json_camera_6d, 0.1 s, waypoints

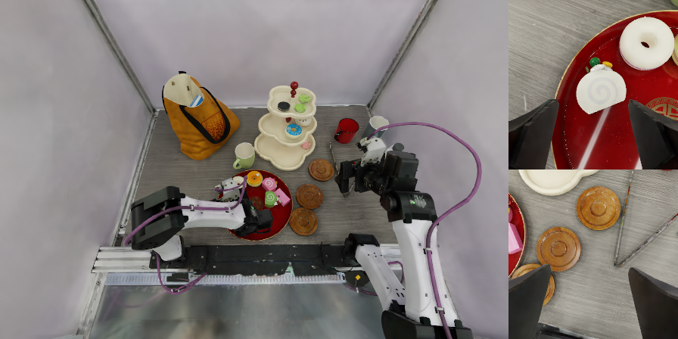R 312 20 709, -19 -36 91, 97 -24 11, 82. L -94 130 832, -37 -40 84, 90 -36 23, 76. Camera 854, -2 -50 -87
{"right": {"position": [0.312, 0.020, 0.709], "rotation": [-0.176, -0.901, -0.396, 0.965, -0.237, 0.110], "gripper": 0.082}, "left": {"position": [-0.094, 0.130, 0.832], "rotation": [-0.213, -0.840, -0.500, 0.903, -0.365, 0.227], "gripper": 0.076}}

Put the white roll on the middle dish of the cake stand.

{"right": {"position": [0.312, 0.020, 0.710], "rotation": [-0.175, -0.905, -0.387, 0.967, -0.233, 0.107], "gripper": 0.083}, "left": {"position": [-0.091, 0.129, 0.851], "rotation": [-0.221, -0.825, -0.520, 0.906, -0.372, 0.204], "gripper": 0.076}}
